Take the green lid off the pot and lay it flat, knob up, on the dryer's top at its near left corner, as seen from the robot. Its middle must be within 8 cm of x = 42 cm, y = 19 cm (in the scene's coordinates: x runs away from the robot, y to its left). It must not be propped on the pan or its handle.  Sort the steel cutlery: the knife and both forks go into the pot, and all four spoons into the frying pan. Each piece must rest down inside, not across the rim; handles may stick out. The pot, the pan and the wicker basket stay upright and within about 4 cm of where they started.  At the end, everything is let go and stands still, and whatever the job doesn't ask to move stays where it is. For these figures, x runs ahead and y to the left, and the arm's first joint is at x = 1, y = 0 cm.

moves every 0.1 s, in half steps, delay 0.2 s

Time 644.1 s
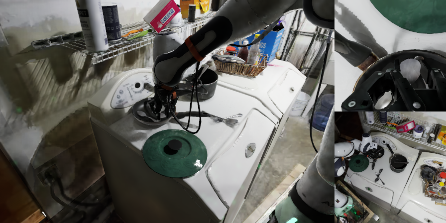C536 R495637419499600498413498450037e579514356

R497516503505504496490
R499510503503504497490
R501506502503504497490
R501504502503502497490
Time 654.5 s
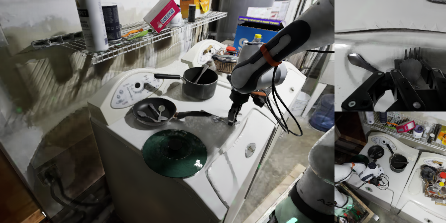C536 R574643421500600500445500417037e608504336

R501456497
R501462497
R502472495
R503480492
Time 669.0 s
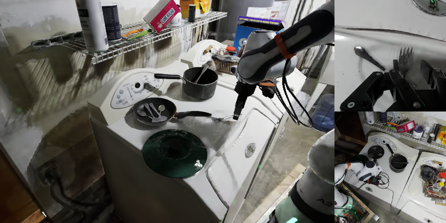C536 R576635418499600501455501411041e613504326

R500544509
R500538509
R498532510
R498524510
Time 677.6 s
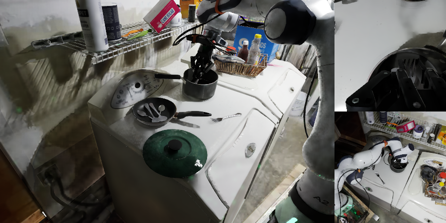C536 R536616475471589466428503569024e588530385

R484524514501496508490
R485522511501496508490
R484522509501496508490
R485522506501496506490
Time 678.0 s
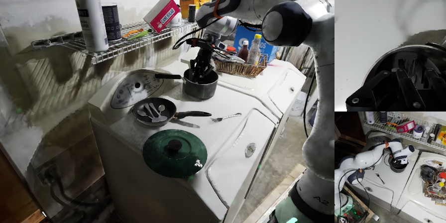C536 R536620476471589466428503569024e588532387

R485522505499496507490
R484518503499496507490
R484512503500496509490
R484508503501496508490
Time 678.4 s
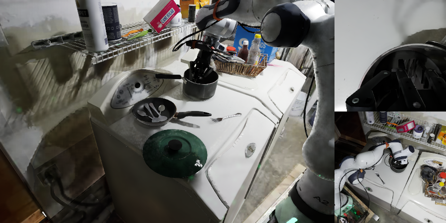C536 R536623477471589466428503569024e587533387

R484504503501496508490
R486504502501496508514
R485504500500496509512
R487504499499496507512
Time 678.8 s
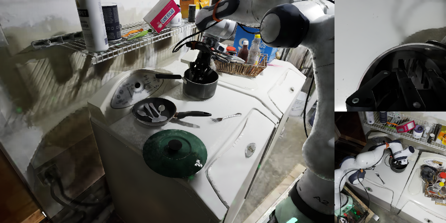C536 R536623477470589466427502569024e587533388

R490504498499498503505
R492502497
R493500499
R495498498
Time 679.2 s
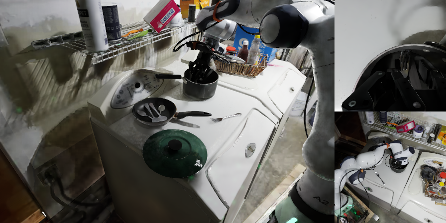C536 R535624477468588466427500568036e587533388

hold
hold
hold
hold
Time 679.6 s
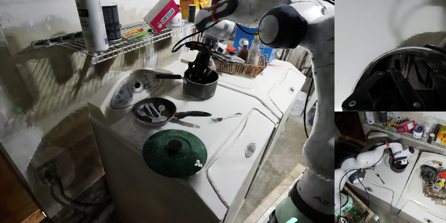C536 R534624477469588466426500568036e587533388

hold
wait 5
R499464498
R499430498501502497500
R509400481504508494500
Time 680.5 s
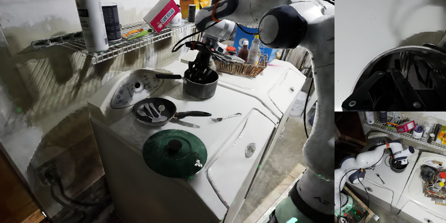C536 R534623477469588466426500567036e587533387

R519382459508512488500
R532410429512516482500
R542448403514518476500
R547486389514518476500
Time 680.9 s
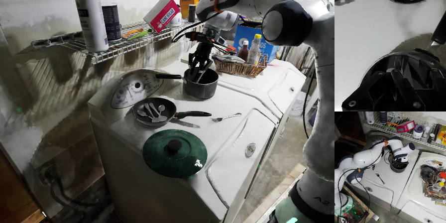C536 R534609477469590470429500571036e588528382

R551514382514518476500
R554530380514518478500
R554534380516518478500
R555534377517516479506
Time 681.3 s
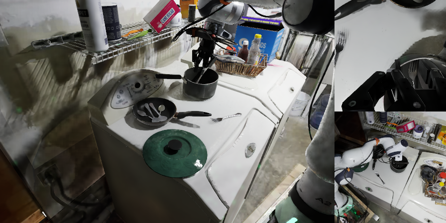C536 R538607465476594477436503577036e591517368

R554530375517516479505
R553528378518516481500
R552526379518516481500
R550526380520516480500
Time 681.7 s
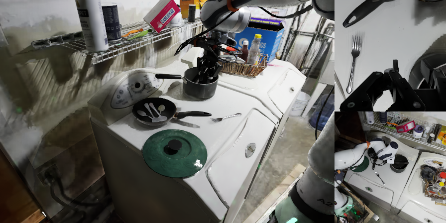C536 R543611451484597484444505583041e596509355

R548526381520514480500
R545532384520514480500
R545538388520514480500
R543540400521514482500
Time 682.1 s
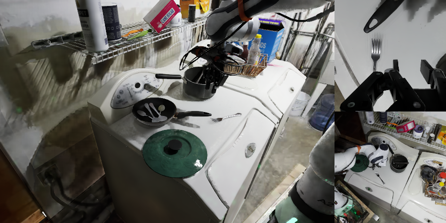C536 R549615437492599490452505588041e601505343

R534532424519508487500
R526536445514504492500
R521538464511500495500
R517542475509498496500
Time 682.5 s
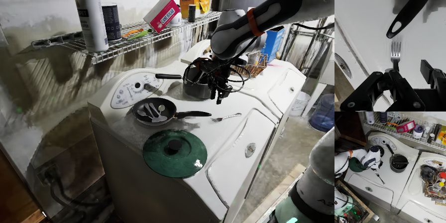C536 R552621426499600496459503591041e605504335

R515542480509496496500
R512538484507496497500
R511534486507496497500
R510530489507496497500
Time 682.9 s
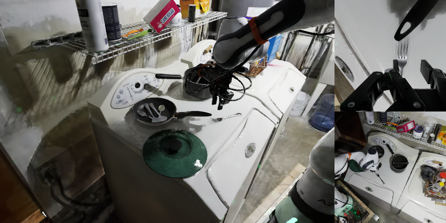C536 R554626424499600497459502591041e606504334

R509530490507496497500
R509530490505496496500
R509528490505496496500
R509522492505496496500
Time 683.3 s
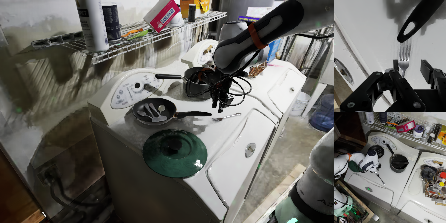C536 R554629423498600497459502591041e605504334

R508516492507496497500
R508512492507496497500
R508510492507496497500
R509510492505496496500
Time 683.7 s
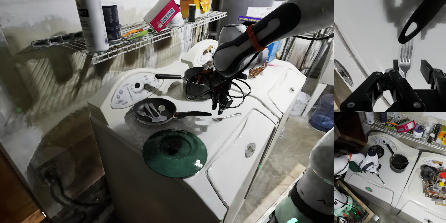C536 R554631423499600498459502591041e605504335

R507508490505498496500
R506502493
R505498498
R505494498
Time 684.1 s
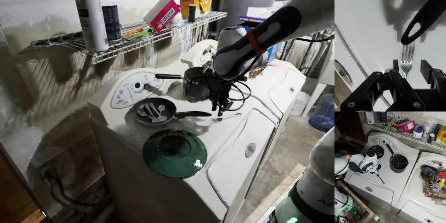C536 R554632422501600499458501591041e605504335

R504494500
R502494499
hold
hold
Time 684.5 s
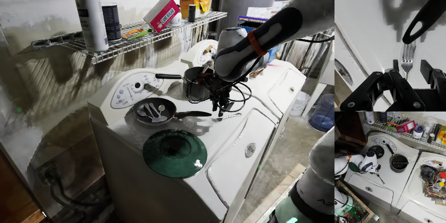C536 R555632423501600500458500591041e605504334

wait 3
R497526503
R495548509498504501500
R496548511
R494558511
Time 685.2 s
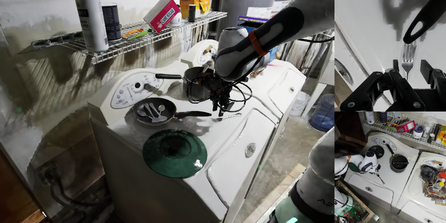C536 R555633422500600500458500591041e605504335

R494558511
R494548511
R495540509
R495532509
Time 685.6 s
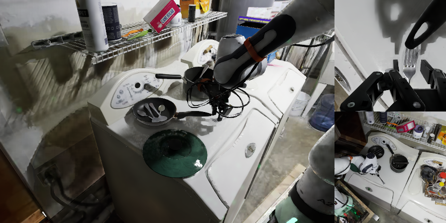C536 R555640422500600500459500591041e602505339

R495522509
R495516509
R497512508
R497510508
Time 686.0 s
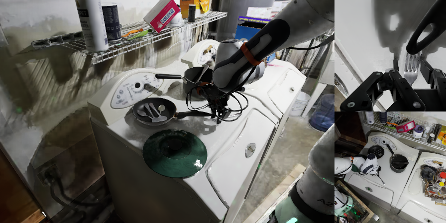C536 R555642423501600500459501591041e601505341

R497510508
R496508506
R498504505500500500460
R497500503500500500460
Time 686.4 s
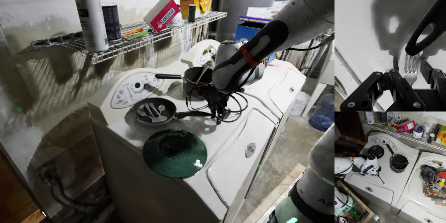C536 R555644423500600500459500591041e600505342

R497500503500500500463
R498500501500500500472
R500502500500500500478
R500502500500500500478
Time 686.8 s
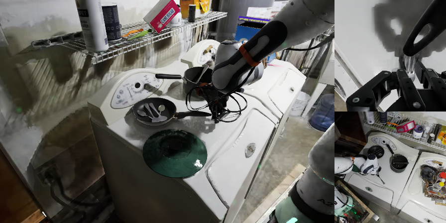C536 R554643424500600500460500591022e600505342

R500502500500500500478
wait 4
R500494500
R500488500
R500472500
R500458500
R499458498
R502462495
R504468489
R506472489
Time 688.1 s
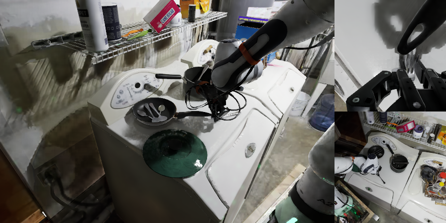C536 R554641425500600501460499591022e600505342

R505474487
R504478489
R501484493
R501492493
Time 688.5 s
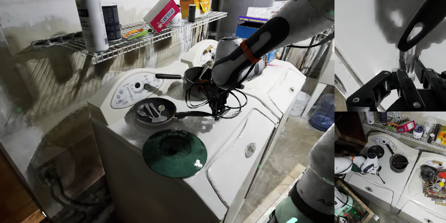C536 R554639424500600500460500592022e601505340

R500500496
R500506496
R500508496
R498506496
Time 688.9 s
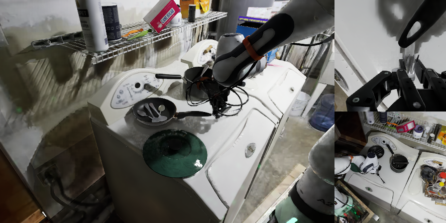C536 R554637424500600500460500592022e602505339

R497504499
R496502502
R496502502
R497502503
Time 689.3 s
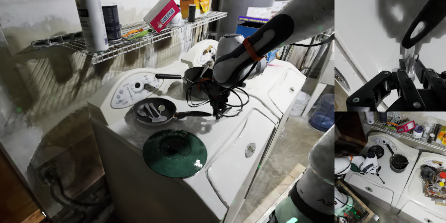C536 R555638423501600500460500591022e602505338

R497502503
R497502503
R491470515498498505490
R485436526493496510490
R472406556490490517490
R464386582486488522490
R458380597484486524490
R454384603483484525490
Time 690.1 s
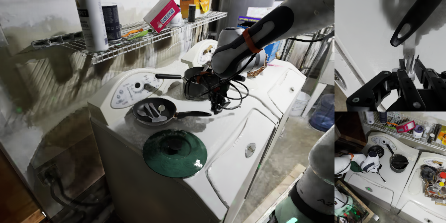C536 R551628429493600497458500591022e603505339

R450394609480482524490
R447402613479482522490
R446408620479482522490
R447410624479482522490
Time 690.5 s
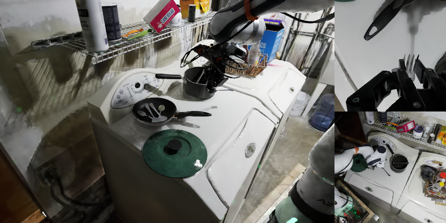C536 R544609442480597490452499588022e602506344

R450410625479482522490
R452408628480482524490
R459430625480484524490
R464450621482484523490
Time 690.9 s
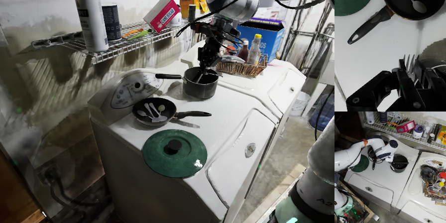C536 R536593456468593480446499584022e596510357

R471474609482484519490
R487522589488488512490
R498560571492490506490
R507586556495494502490
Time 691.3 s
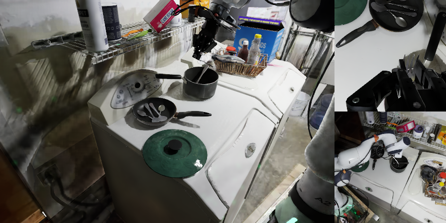C536 R531586470459587472441499581022e591518372

R508568538496494500490
R510568533
R514570531
R517578530
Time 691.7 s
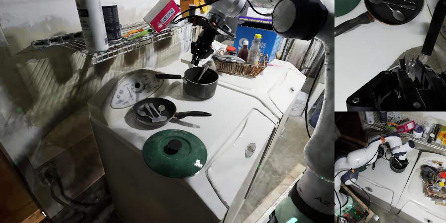C536 R532598474460586468439501579022e589525380

R518568525
R517568519
R514562516
R513556514
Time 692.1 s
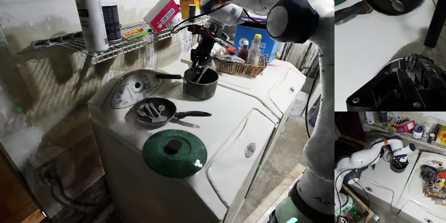C536 R533608477461586468439501579022e588528383

R512548512
R511542510
R510536509
R510532509
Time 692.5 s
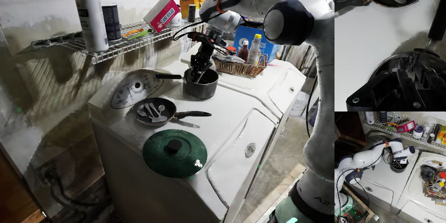C536 R533615478461586468439501579022e588530385

R508528508
R508528508
R508528508
R508526508
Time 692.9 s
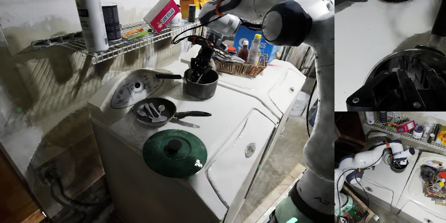C536 R534618478461586468439501579022e587530385

R508522508
R507516506
R505512507
R505510507
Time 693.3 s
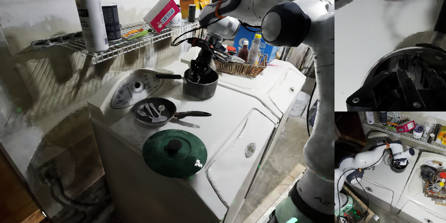C536 R534621478461586468439501579022e587531386

R505508507500502504514
R505508507500502504512
R507510506499500503512
R506508504
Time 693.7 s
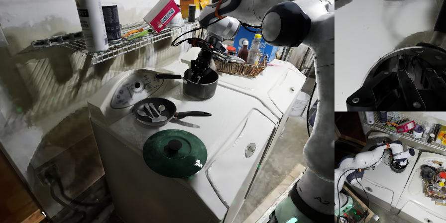C536 R534621478460586469439501579029e587531386

R503506503
hold
hold
R497496503
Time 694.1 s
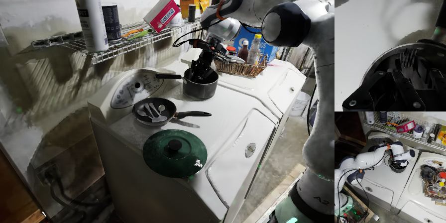C536 R535622478459586468439501579034e588531387

R499496503
R499496503
hold
hold
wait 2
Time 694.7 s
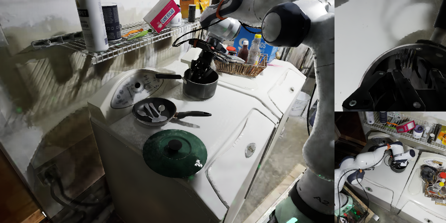C536 R534622479459586468439500579034e588532387

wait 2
R505470502
R509436505
R519400505
R531374502
R550364493
